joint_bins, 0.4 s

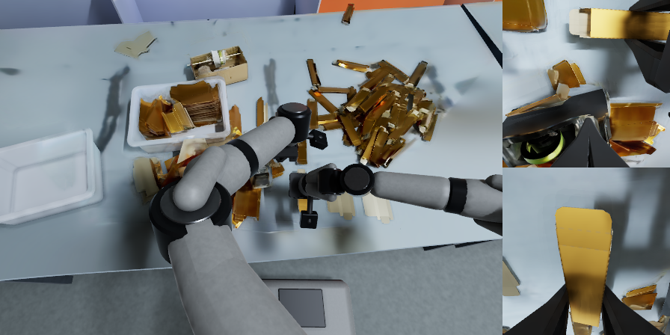R joints -54 14 -81 -87 -56 -9 -66, 419 70 44, 28 -1 -96, 5 100 1, 26. L joints -68 32 -76 -80 4 37 -68, 480 141 115, -11 -1 -99, -99 1 11, 0. Camera 147 223 757, 43 0 -90, 0 -100 0

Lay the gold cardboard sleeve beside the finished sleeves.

128 128 128 128 128 128 128 68 122 150 123 107 133 128 140 0
